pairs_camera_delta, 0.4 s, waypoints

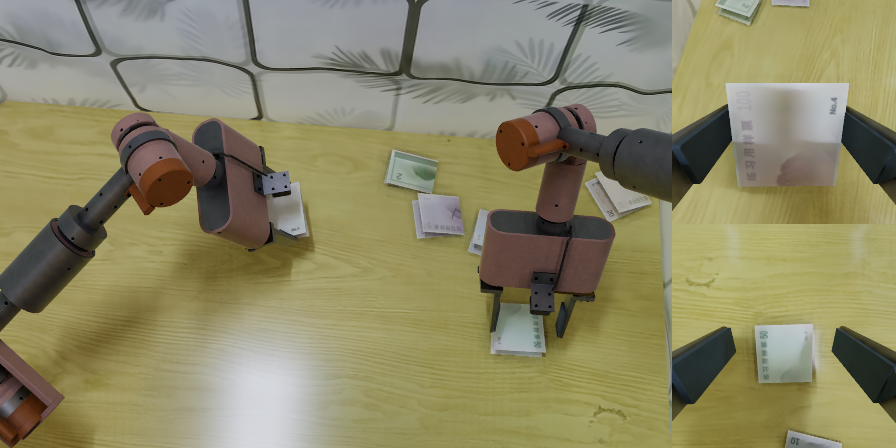R 243 125 1147, -5 79 61, -100 -8 3, 78. L -70 -17 1200, 49 27 83, 14 91 -38, 75. Camera 1175, 0 -38 -93

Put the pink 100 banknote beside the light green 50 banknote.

R: position x=-1 y=+1 z=+1 rotation rx=+0.1 ry=-0.1 rz=-0.2 | L: position x=+179 y=+168 z=-39 rotation rx=+0.5 ry=+10.7 rz=+25.4 grip=-6
